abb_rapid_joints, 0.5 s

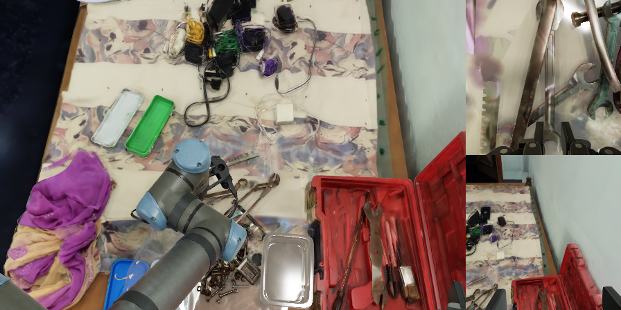R joints 68 -132 79 -91 -83 -12, 270 -235 730, 80 -20 -57, -17 -98 10, 88. L joints 60 -65 103 -124 -87 29, 570 147 56, -3 5 -100, -85 -52 0, 19. Camera 203 22 1160, 43 2 -90, 5 -100 0
T_ROB_R: MoveAbsJ [68.3,-132.4,79.3,-90.5,-83.0,-12.0], vmax, fine, tool0;
T_ROB_R: g_MoveTo 87.6;
T_ROB_L: MoveAbsJ [60.4,-65.4,102.6,-123.6,-86.9,28.7], vmax, fine, tool0;
T_ROB_L: g_MoveTo 19.3;

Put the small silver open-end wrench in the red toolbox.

T_ROB_L: MoveAbsJ [60.5,-62.3,104.7,-128.8,-87.0,27.9], vmax, fine, tool0;
T_ROB_L: g_MoveTo 19.5;
